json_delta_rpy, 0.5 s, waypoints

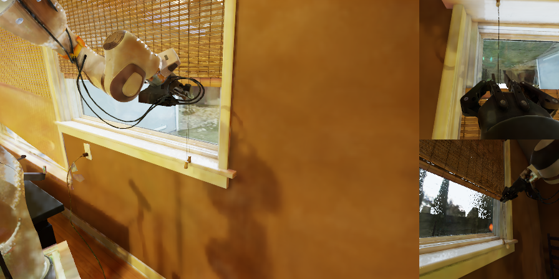R 575 191 286, 85 20 -49, -23 97 0, 32. Camera 64 -460 376, 67 68 -31, 72 -70 2

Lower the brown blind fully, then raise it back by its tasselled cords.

{"arm": {"position": {"x": -54.5, "y": -14.5, "z": 33.7}, "rotation": {"roll": -0.1, "pitch": -0.1, "yaw": 0.0}, "grip": 1.00}}
